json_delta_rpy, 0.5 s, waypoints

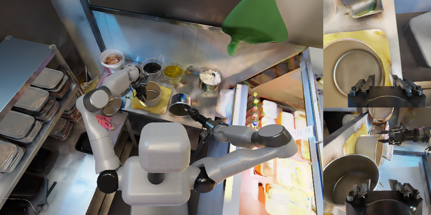R 466 -189 182, 74 62 -24, 11 25 96, 43. L 579 87 107, -4 -21 -98, -94 34 -4, 33. Camera -148 -21 1243, 50 -1 -86, -2 -100 0

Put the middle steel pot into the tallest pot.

{"right": {"position": {"x": 24.8, "y": 28.2, "z": -13.7}, "rotation": {"roll": -0.5, "pitch": -1.1, "yaw": -0.9}}, "left": {"position": {"x": -2.5, "y": 19.9, "z": 47.3}, "rotation": {"roll": 0.8, "pitch": -4.8, "yaw": 0.7}, "grip": 0.43}}
